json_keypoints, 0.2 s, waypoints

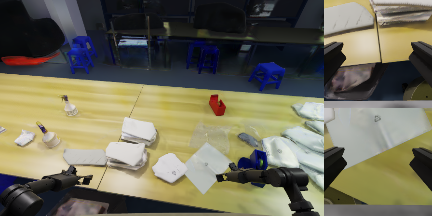R 505 -329 152, 46 13 -88, 25 -97 -1, 78. L 493 406 187, 57 -15 -81, -26 -97 0, 78. Base. Camera 118 1 962, 76 0 -66, -1 -100 -1
{"right": {"points": [450.2, -343.9, 257.5, 492.7, -281.5, 152.3, 517.4, -375.9, 151.5]}, "left": {"points": [424.8, 424.5, 284.5, 480.2, 359.1, 187.4, 505.7, 453.3, 187.5]}, "base": [0.0, 0.0, 0.000]}

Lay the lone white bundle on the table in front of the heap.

{"right": {"points": [450.3, -343.7, 257.6, 492.8, -281.3, 152.4, 517.6, -375.7, 151.6]}, "left": {"points": [424.7, 424.6, 284.5, 480.0, 359.2, 187.3, 505.6, 453.3, 187.4]}, "base": [10.3, -1.8, 0.006]}
